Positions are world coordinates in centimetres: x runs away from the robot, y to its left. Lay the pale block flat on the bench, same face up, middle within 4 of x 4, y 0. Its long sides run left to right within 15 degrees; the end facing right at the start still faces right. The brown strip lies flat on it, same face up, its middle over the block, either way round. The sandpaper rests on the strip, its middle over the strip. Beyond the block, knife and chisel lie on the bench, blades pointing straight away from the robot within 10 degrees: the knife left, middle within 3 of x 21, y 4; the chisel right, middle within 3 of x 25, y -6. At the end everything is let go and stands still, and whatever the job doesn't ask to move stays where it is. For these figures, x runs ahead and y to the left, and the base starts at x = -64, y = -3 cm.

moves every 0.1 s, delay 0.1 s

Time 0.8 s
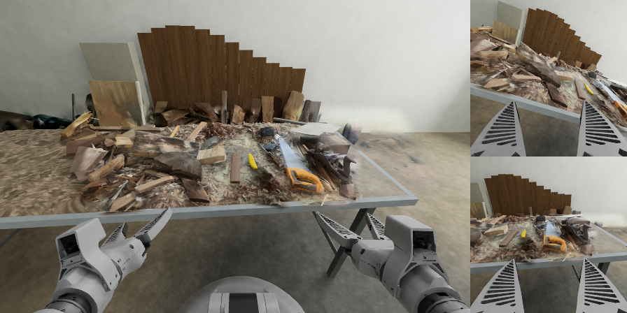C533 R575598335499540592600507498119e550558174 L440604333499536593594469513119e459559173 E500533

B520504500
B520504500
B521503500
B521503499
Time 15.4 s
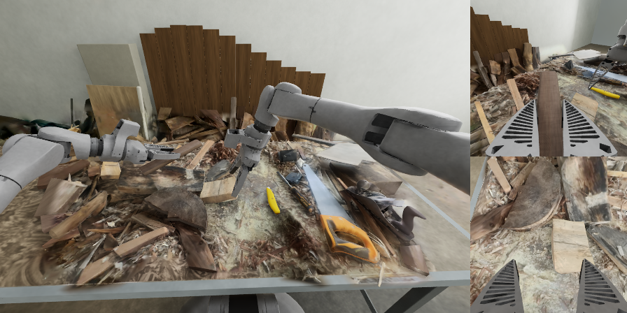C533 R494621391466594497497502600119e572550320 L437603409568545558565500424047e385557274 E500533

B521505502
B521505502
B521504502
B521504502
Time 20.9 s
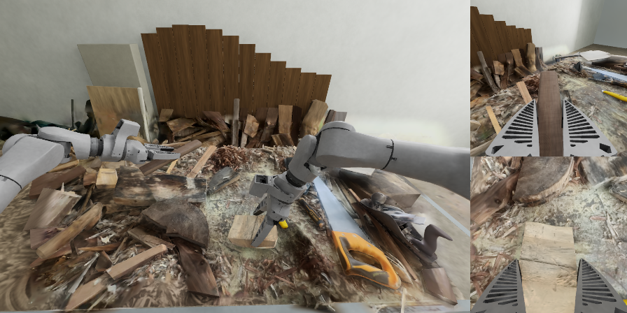C534 R516640353466594503517503598109e610558296 L439602407568545558565500424047e387556272 E500533

R501505502
R500502502
hold
hold
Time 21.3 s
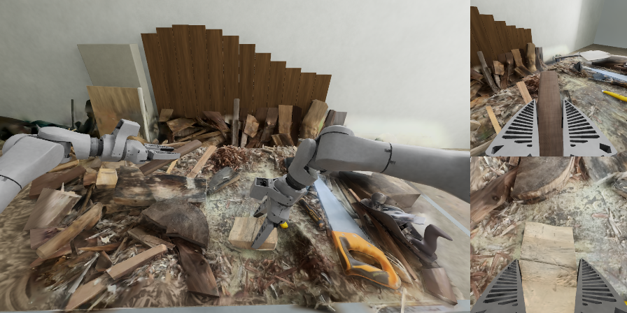C534 R516641353466594503518503598109e610559296 L439602407568545558565500424047e387556272 E500533

hold
R500500501500500500514
R500500501500500500511
R500500500500500500511
hold
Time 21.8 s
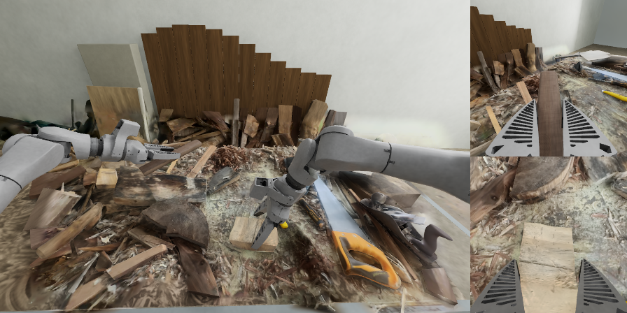C534 R516642353466594504518503598118e609559296 L439602407568545558565500424047e387556272 E500533

hold
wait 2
R501494499
R502487499
R507476503
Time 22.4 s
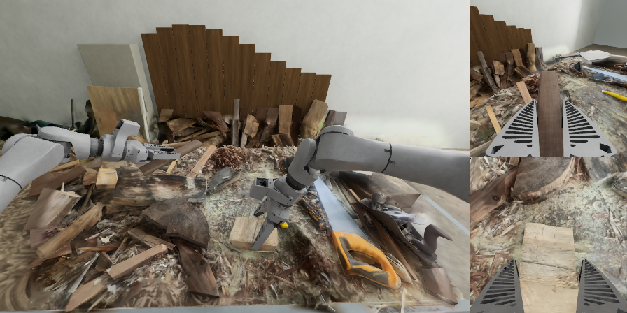C534 R516640352466594503517503598118e610558296 L439602407568545558565500424047e387556272 E500533

R510469506
R514471513501508499500
R517477518502515499500
R518487516502519499500
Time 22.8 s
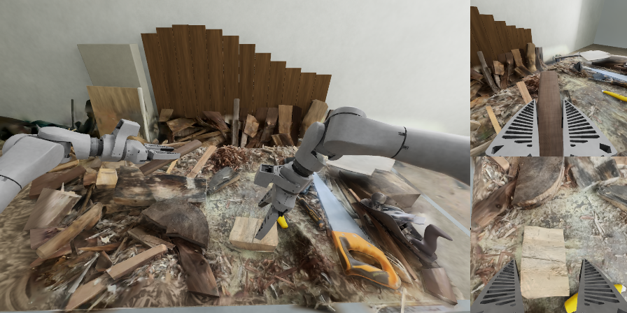C534 R520630356466594506525502597118e611555297 L439602407568545558565500424047e387556272 E500533

R518495511501521499500e500505497
R514501506500518499500e503495500
R515496514502516499500
R515494517502515499500
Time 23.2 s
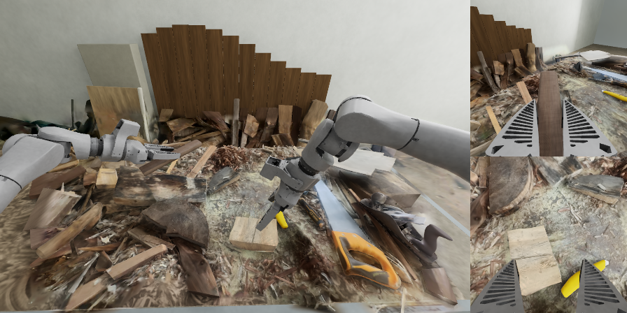C534 R526627360470594516549500587118e611556296 L439602407568545558565500424047e387556272 E500533

R513496513501515499500
R514496514502517499500
R514496516502519500500e507491498
R516496519502523500500e510484498
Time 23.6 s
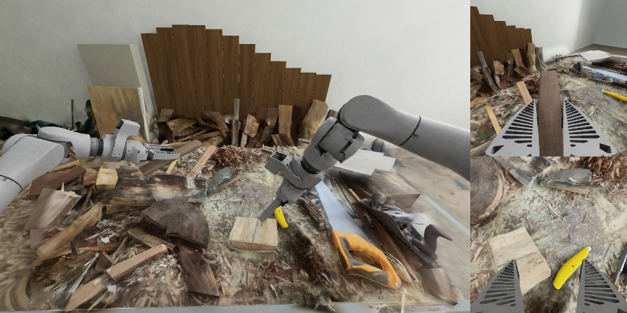C534 R533627364476594524570499571118e612555296 L439602407568545558565500424047e387556272 E500533

R521489527504526499500
R519489526502526499500
R516494519498525500500
R512496516495525501500e502459514
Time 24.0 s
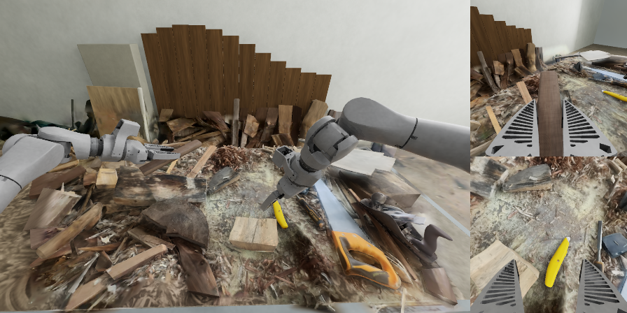C534 R541627370488595530591498541118e613549297 L439602407568545558565500424047e387556272 E500533

R511489521496525501500
R507483528498523502500
R504491522498521501500
R503506513499513500500e492479511
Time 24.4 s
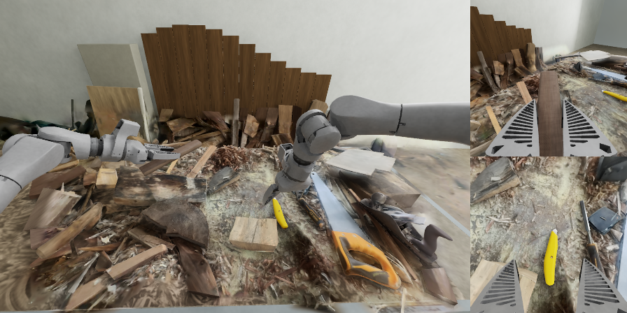C534 R546629373496597522600502509118e612537302 L439602407568545558565500424047e387556272 E500533

R500510513501505500500
R498507507 L507502492500502501490
R499503502 L514504483500505501490
Re499484502 L522507472500509501490
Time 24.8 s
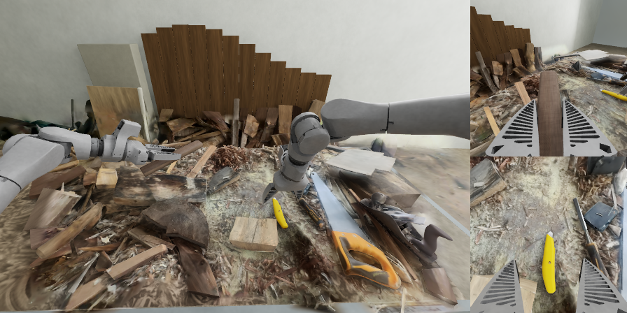C534 R546631376497597523600502505118e610533305 L441602404569546556562501422047e386557271 E500533

Re499479503 L529509464500512501490
R497490508 L535511458499514502490
L538511454499515502490
R502501498 L540512452499515502490
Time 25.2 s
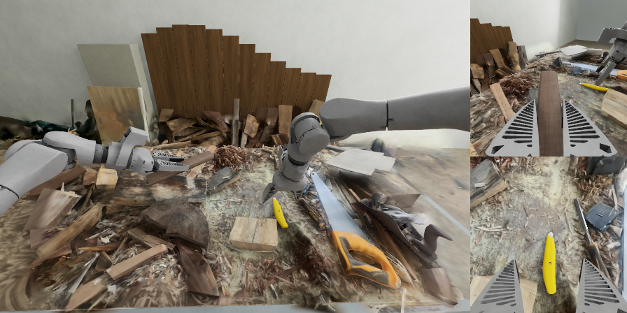C534 R545631376497597524600502505118e610529306 L455606389577547542547502412047e385557267 E500533

R502502498e498477503 L540514451499515502490
R501502499e497474504 L540514451499516502490
R498491508 L539513452499516502490e497492501
R502500500 L540512455499515502490e498492505
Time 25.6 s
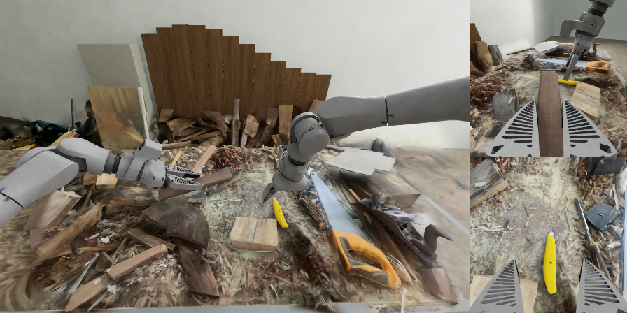C534 R545631376497597524600502505118e609525306 L470611372583550525529501404047e385557266 E500533

R503503498 L540511460500515502490
R503503498e496479502 L545511464500515502490
Re495477503 L549511468500514502490
R498493506 L552512477500512501490
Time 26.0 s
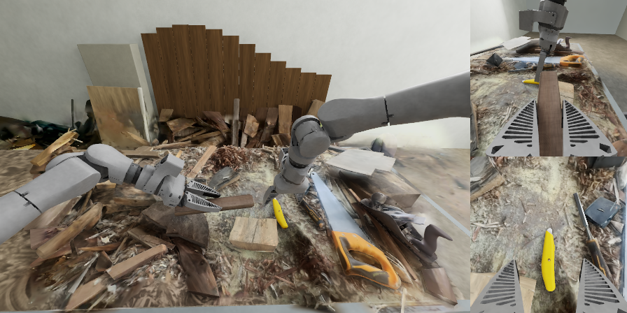C534 R545631376497597524600502505118e609522307 L490618354585553504505500400047e387558271 E500533

L555514485501511501490e518511531
R502502498 L553512495501510501490e522509536
R502502498e496484502 L546508508502508501490
Re495483502 L538506509501506501490
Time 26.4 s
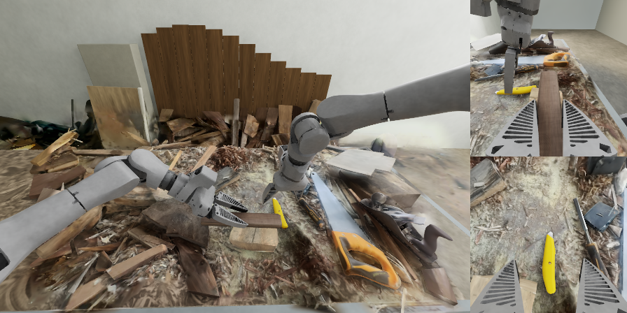C534 R546632376497597523600502504118e608519307 L509625349583555493492500400047e394563281 E500533

R499496504 L531504506501505500490
L516501504e509497515
R501502498 L506498502e501494507
R501501499 L499497504
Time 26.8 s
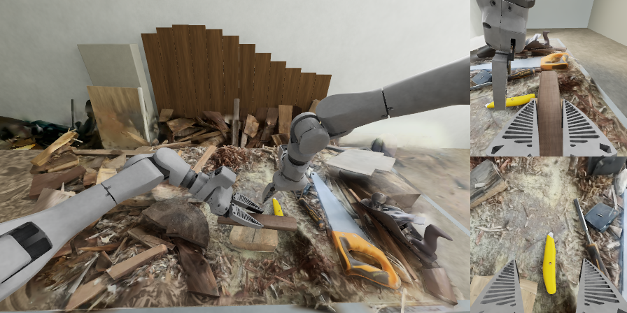C534 R546632376497597523600502505118e607516308 L519627351582555488486501401047e401565289 E500533

R500500500 L500499502
hold
hold
hold
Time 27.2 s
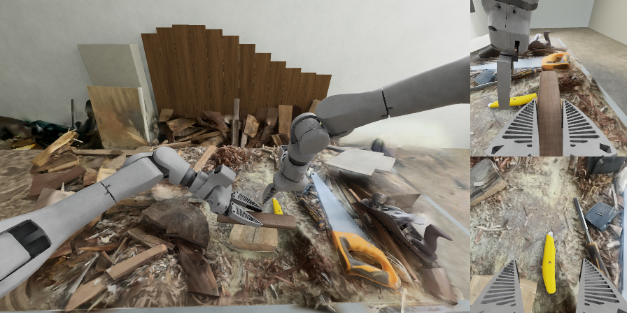C534 R546632376497597523600502505118e607516308 L519627351582555489486501401047e401564289 E500533

hold
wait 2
R500510500500501500460 L501511498
R500520501500501500460 L502521497
R501527500500500500461 L502525497
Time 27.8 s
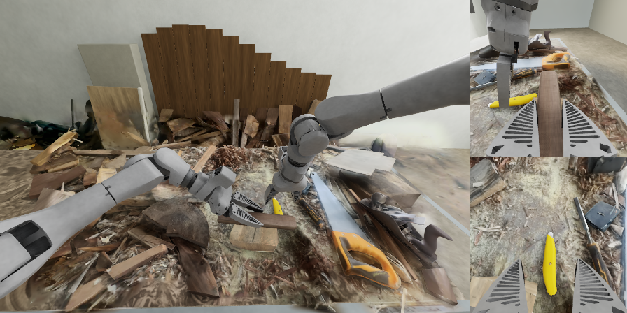C534 R546635376497597524600502503075e606517308 L519631351583555489486501401047e401565290 E500533

R501528500500500500485 L501523498e505500505
R501524499500500500494 L501517499e503497506
R501520499 L498508503
R501515500 L499503502
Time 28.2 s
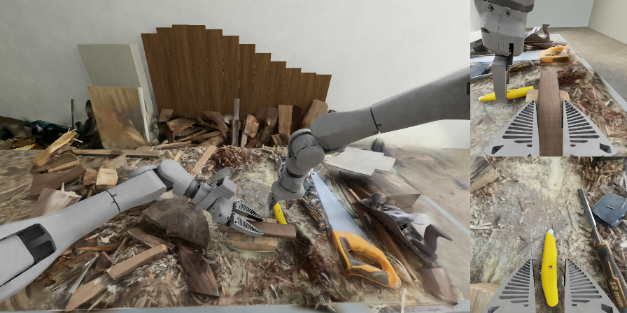C534 R546643377497597524600503503059e605521310 L520637350583555488486501401047e403566290 E500533

R501511500 L499503501
R500506500 L499503501
R500503499e497498502 L499503500e500496504
L499503500e500496504
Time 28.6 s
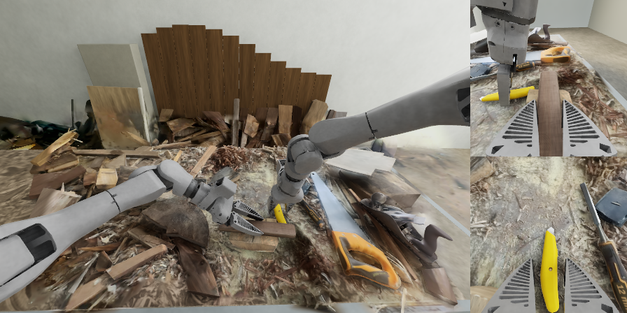C534 R546647377497597524600502503059e604523310 L520637350583555489486501401047e403565290 E500533

L498503501
L498503500
L498502500
L498502500
L498502500
L499502499
L499502499
L499502499
L499502499
L499502500
L499502500
R500500500500500500460 L499502499499501501528
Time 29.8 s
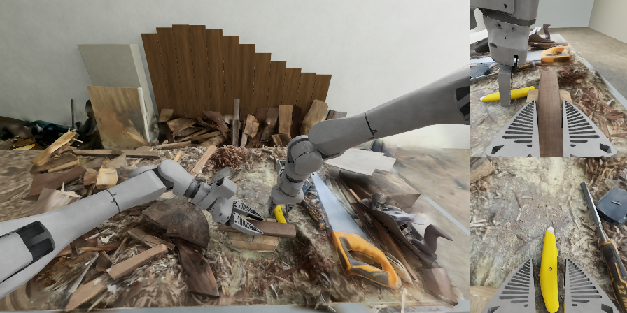C534 R546647377497597524600502504059e604523310 L520637350583555489486501401047e402564291 E500533

R500500500500500500460 L499502499499501501528
R500500500500500500460 L499501499499500501525
R500500500500500500470 L502498499
R500500500500500500470 L502498500
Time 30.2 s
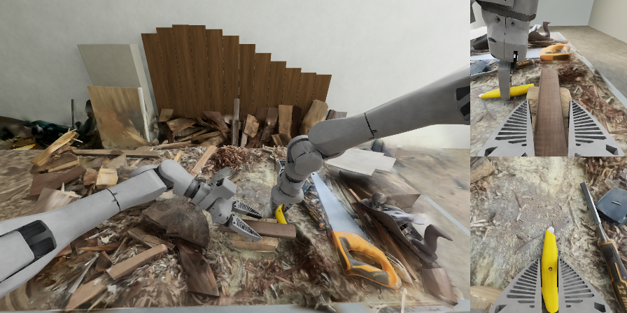C534 R546647377497597524600502504030e604523310 L519639350582556488485500401073e403564292 E500533

R500500500500500500470 L501498500
hold
R500494503 L497493500
R500488505 L494487500
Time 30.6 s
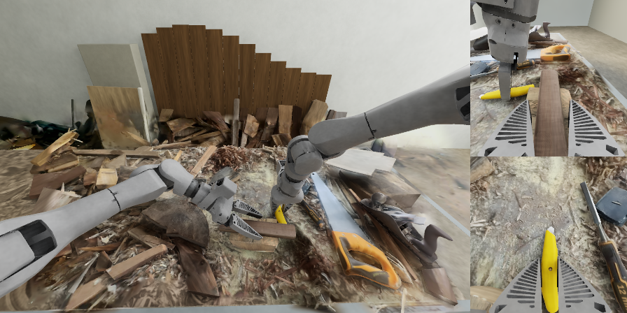C534 R546646376497597524600502504030e604522311 L519638350582556488485500401073e402563291 E500533

R499481515 L486477502
R498476524 L481471503
R481477528500502500490 L467468506501497499500
R464481527500504500490 L456466507501495498500
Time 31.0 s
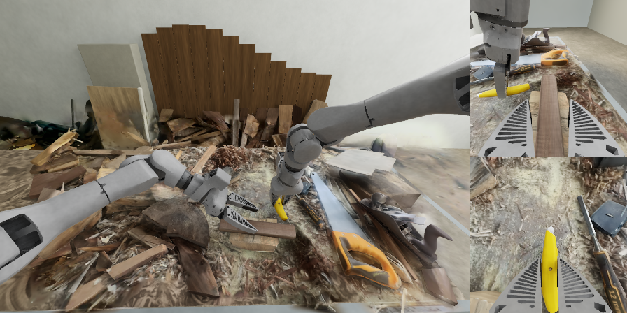C534 R543638384497597523600503501030e599520313 L512626352583555490487501401073e396557288 E500533

R456492525500504499490 L444474506500492498500e469468472
R455502523500505499490 L439477506499490497500e470466468
R457507520500505499490e456527514 L437480509500490498500
R461508519500505499490e457530510 L441483507500490498500
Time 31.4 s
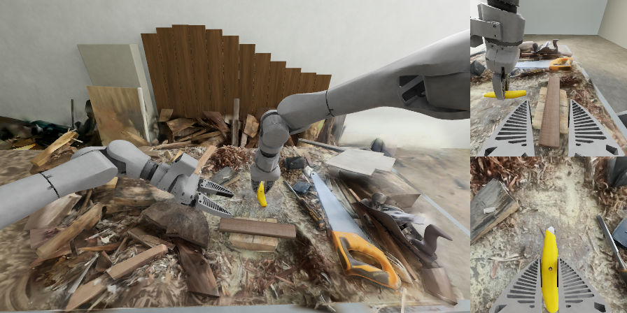C534 R525635395499597525600503494030e583525320 L489614355587550500500501400073e386546278 E500533

R470515512499503499490 L453488504500492498500
R475518509499502499490 L463493503500494499500
R484519504 L481496502500497500500
R492520500 L493500500
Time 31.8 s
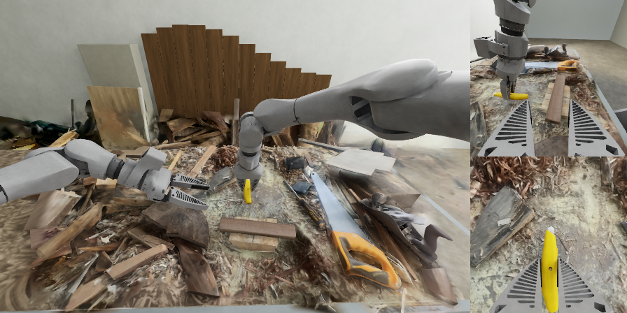C534 R515641400501597524599502490030e570534322 L475610357587548508509500400073e382540270 E500533

R497516499 Le500506497
R500512499e499514497 Le500507497
R502507500e502511498 L501505496
R504505498 L500503498
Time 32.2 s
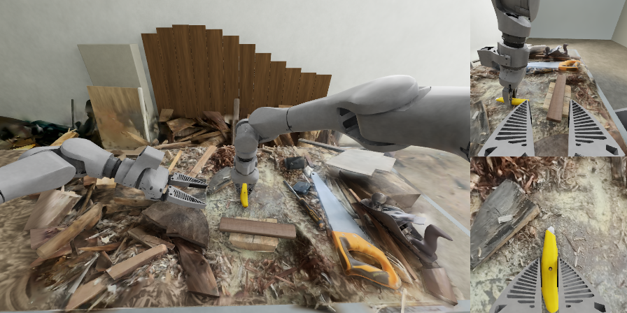C534 R513646400500597524600502490030e567538322 L475610356587548507508500400073e381540269 E500533

R504501500
R502500500
R502500500
R502500500
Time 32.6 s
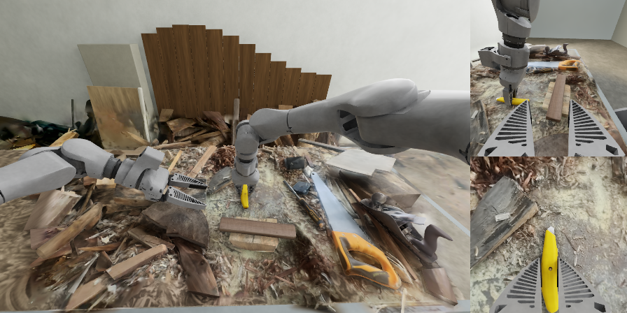C534 R514646399500597524599502490030e567539321 L475609357587548508508500400073e381540269 E500533

hold
hold
hold
R500500500500500500527
R500500500500500500527
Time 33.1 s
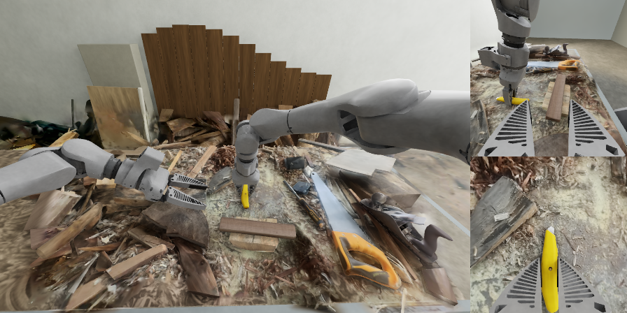C534 R514646399501597524599502490031e567539321 L475610356587548507508500400073e381540269 E500533

R500500501500500500524
R500500500500500500505
hold
hold
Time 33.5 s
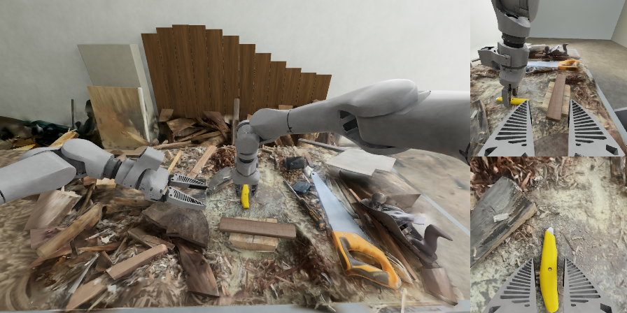C534 R515646399501597524599502490055e567539321 L475610356587548507508500400073e381540269 E500533

hold
R500493500
R500487499
R503476497
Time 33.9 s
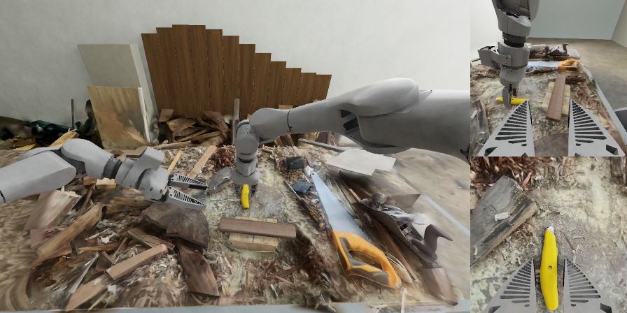C534 R514644399501597523600501490055e569537321 L475610356587548507508500400073e381540269 E500533

R507469495
R524470491501497501500
R539475486500494501500
R556483484500492500500
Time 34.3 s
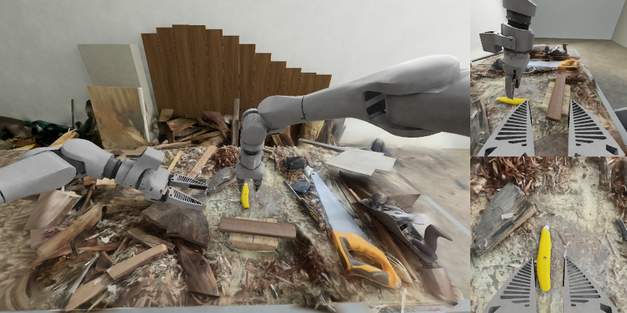C534 R522634394499597523600502495055e581529320 L475610356587548507508500400073e381540269 E500533

R561489481500490500500
R563492478499490500500
R562491478499490500500
R563491477499490501500
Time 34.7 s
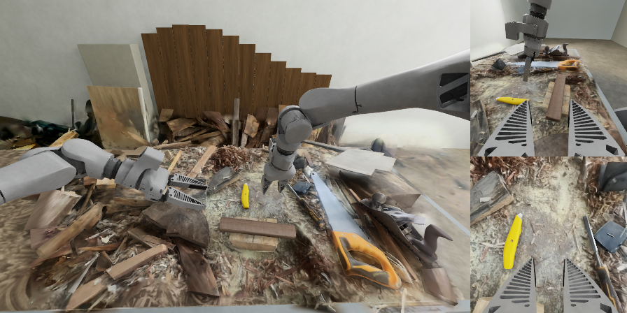C534 R543631388496597523600501509055e600523312 L475610356587548507508500400073e381540269 E500533

R562491477499490501500
R558493478499491500500e540505462
R553494479499492501500e533510464
R539504482499496501500
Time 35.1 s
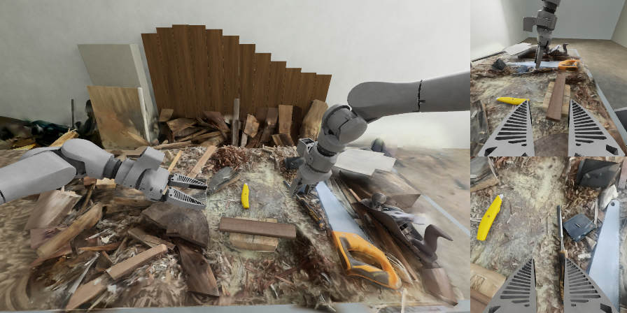C534 R569628379493597521596501527055e617522298 L475610356587548507508500400073e381540269 E500533

R527509488499499501500
R511506494
R504504495
R501503496
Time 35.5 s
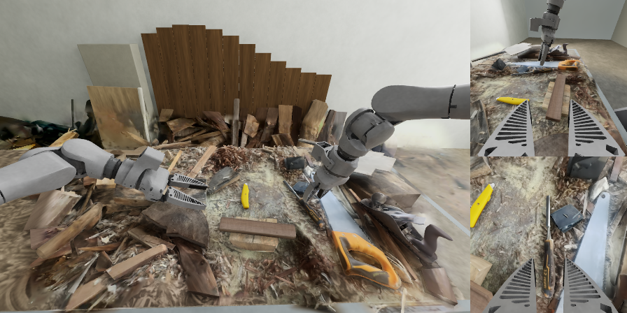C534 R575629377492597522596502528055e622524292 L475610356587548507508500400073e381540269 E500533

R501503496
R501503496
R501503496
R501502498
hold
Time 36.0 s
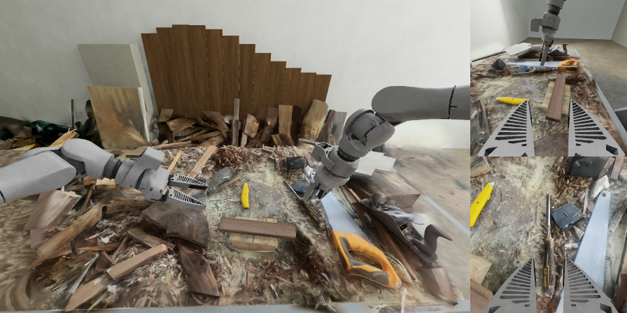C534 R575630377492597521596502528055e622524293 L475610356587548507508500400073e381540269 E500533

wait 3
R499510502
R499520505500499500500
R497525506
R497526506
